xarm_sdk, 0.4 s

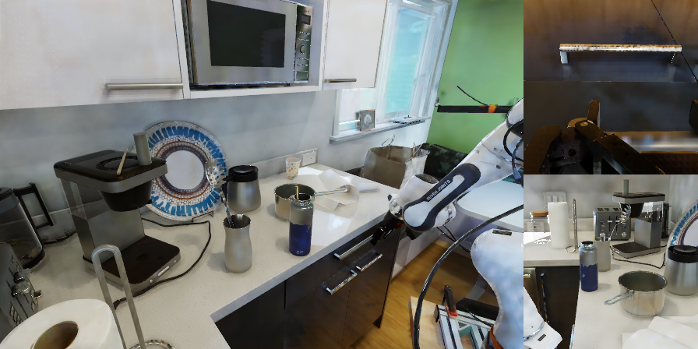R 275 -481 -97, 32 -15 -93, 46 89 1, 78. Camera 324 543 550, 41 -84 -36, -90 -43 -1
arm.set_servo_cartesian([274.7, -480.6, -97.1, 179.3, 20.8, 152.7])
arm.set_gripper_position(756)

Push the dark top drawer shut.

arm.set_servo_cartesian([276.7, -486.1, -88.7, 180.1, 21.9, 153.1])
arm.set_gripper_position(758)
